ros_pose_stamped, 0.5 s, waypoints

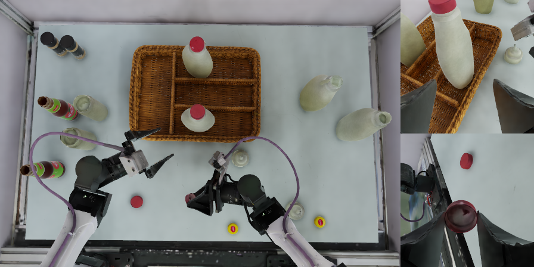R 213 19 100, 9 94 -32, 49 -32 -81, 37. L 362 99 193, 47 -87 -11, -88 -46 -11, 69. Camera 302 1 1008, 11 0 -99, 1 -100 0
right_pose: {position: {x: 0.2126, y: 0.0189, z: 0.1004}, orientation: {x: -0.791, y: -0.180, z: -0.185, w: 0.555}}
right_gripper: {position: 0.0372}
left_pose: {position: {x: 0.3622, y: 0.0987, z: 0.1929}, orientation: {x: 0.618, y: -0.416, z: 0.591, w: 0.310}}
left_gripper: {position: 0.0692}

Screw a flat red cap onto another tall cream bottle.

right_pose: {position: {x: 0.2341, y: -0.0126, z: 0.1601}, orientation: {x: -0.718, y: -0.080, z: -0.182, w: 0.667}}
right_gripper: {position: 0.0265}
left_pose: {position: {x: 0.2983, y: 0.0897, z: 0.1837}, orientation: {x: 0.531, y: -0.442, z: 0.644, w: 0.328}}
left_gripper: {position: 0.0701}
